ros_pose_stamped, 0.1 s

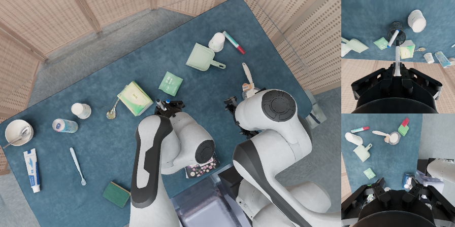R 335 -249 323, 1 0 -100, -100 -5 -1, 85. L 505 -52 240, 61 11 -78, -15 99 1, 14. Camera 368 -15 1141, 11 -6 -99, -46 -89 0
right_pose: {position: {x: 0.3348, y: -0.2493, z: 0.3232}, orientation: {x: -0.726, y: 0.688, z: -0.003, w: 0.002}}
right_gripper: {position: 0.0849}
left_pose: {position: {x: 0.5053, y: -0.0521, z: 0.2402}, orientation: {x: -0.071, y: 0.941, z: 0.033, w: 0.329}}
left_gripper: {position: 0.0143}

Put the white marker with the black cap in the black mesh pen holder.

right_pose: {position: {x: 0.3348, y: -0.2490, z: 0.3232}, orientation: {x: -0.726, y: 0.688, z: -0.003, w: 0.002}}
left_pose: {position: {x: 0.5069, y: -0.0567, z: 0.2365}, orientation: {x: -0.078, y: 0.934, z: 0.029, w: 0.349}}
left_gripper: {position: 0.0002}
